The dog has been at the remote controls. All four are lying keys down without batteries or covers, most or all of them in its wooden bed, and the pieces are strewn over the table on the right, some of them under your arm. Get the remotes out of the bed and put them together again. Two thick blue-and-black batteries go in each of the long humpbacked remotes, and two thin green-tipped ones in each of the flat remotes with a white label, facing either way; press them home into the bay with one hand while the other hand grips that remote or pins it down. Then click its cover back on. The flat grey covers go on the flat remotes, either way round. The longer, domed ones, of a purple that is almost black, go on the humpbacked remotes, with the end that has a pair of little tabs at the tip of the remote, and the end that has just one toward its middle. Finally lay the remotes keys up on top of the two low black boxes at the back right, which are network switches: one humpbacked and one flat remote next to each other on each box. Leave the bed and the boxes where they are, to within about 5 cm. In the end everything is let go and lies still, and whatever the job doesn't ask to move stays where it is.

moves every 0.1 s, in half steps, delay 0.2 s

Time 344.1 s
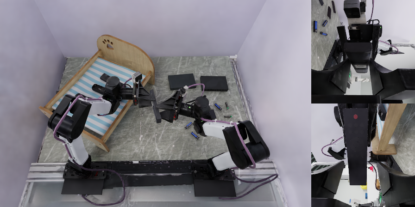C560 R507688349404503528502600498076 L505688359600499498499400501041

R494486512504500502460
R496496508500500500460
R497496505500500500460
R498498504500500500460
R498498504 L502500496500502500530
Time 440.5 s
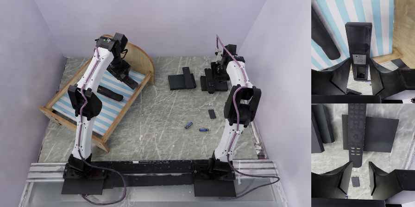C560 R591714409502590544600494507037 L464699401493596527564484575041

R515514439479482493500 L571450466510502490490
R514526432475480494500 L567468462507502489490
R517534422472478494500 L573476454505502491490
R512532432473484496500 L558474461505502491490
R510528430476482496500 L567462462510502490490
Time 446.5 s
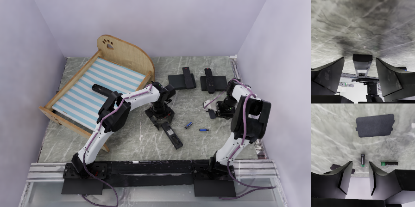C560 R603734363496600500496500600037 L517740351509598485584500554072

L510496497492504491500
L509494498495504491500
L510490500495504491500
L510490500495504491500
L510490500495504491500
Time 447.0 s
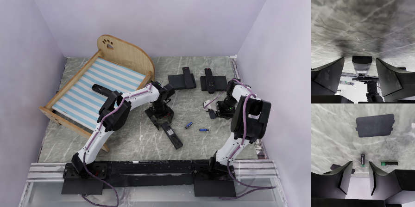C560 R603734363496600500496500600037 L517741351511598483584500554072

L510490500497502493500
L508492501497502493500
L505492503
L504494505
L501496504
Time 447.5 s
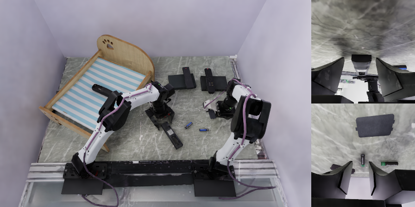C560 R603734363496600500496500600037 L518740351513597481585499552072

hold
hold
hold
R499510506 L500500500501500502460
R498522510503498500500 L500500500501500502460
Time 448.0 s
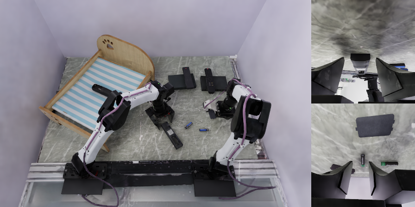C560 R603734363496600500496500600037 L518740351514597480585498552072

R499530511 L500500500501500502460
R499536508 L500500500501500502460
R497538503 L500500500501500502460
R496536495 L500500500501500502460
R494534489
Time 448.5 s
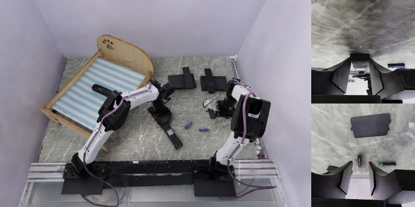C560 R603736365497600502496498600037 L518740351514597481585498552041

R493532485496498501500
R494528487
R496524488
R494522489
R496520488
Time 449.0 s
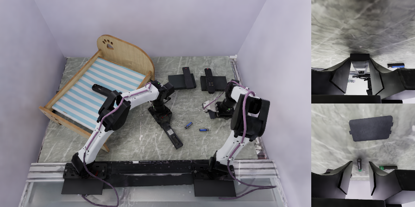C560 R603738365497600502496498600037 L518740351514597481585498552041

R496520488496500501463
R494516489496500501463
R495512494497500503477
R497510493497500503491
R495510494497500503491
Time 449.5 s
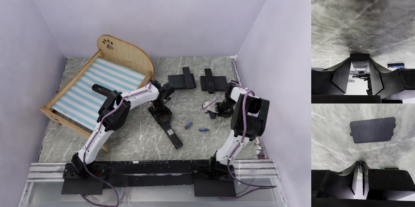C560 R603740364497600502496498600009 L518740351514597481585498552041

R494510492497500503491
R496480495
R495450497500500503492
R494430499
R468422495504512499492
R444416504512526496492
R441424506516528495492
R432436495516538495492
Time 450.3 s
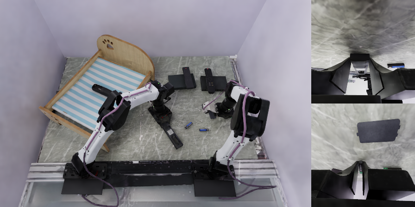C560 R601737362496600498498502600009 L518740351514597481585498552041

R431452478515548496492
R448462477512544496492
R441460484517546499492
R441456491523552500492
R431458484525558503492
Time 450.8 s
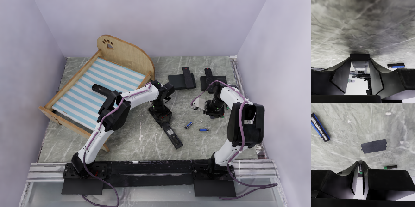C560 R588731360499600503512497599009 L518740351514597481585498552041

R421456484528560506492
R425458486530562509492
R429460488531566513492
R432464488529564517492
R433466490528564521492
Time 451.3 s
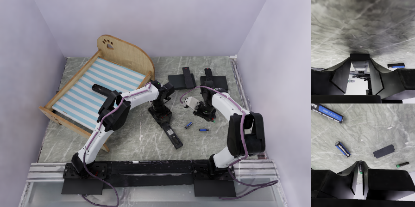C560 R573727354500599511539490591009 L518740351514597481585498552041

R433466493526562526492
R433468493525562528492
R431470494524560532492
R431470494523558535492
R428470496521556539492
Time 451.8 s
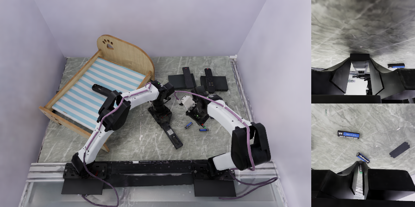C560 R561726348496598521567487573009 L518740351514597481585498552041

R426470498518554542492
R415472494518542535492
R406474488516530526492
R401476485513520520492
R411480485514516514492
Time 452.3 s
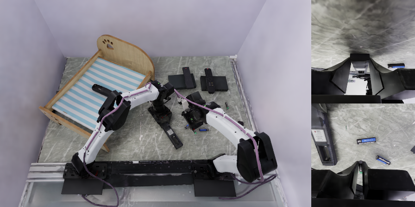C560 R549725342487595527585496553009 L518740351514597481585498552041

R428484491514518512492
R441488496515516509492
R450490502512516508492
R458490505511514507492
R463488509511514507492
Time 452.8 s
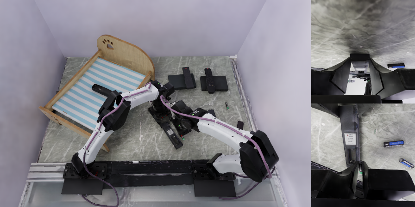C560 R535725335484595528586499551009 L518740351514597481585498552041

R471490515513512507492
R478492520513510507492
R482496525515508509492
R485500523512506508492
R485500523512506508492
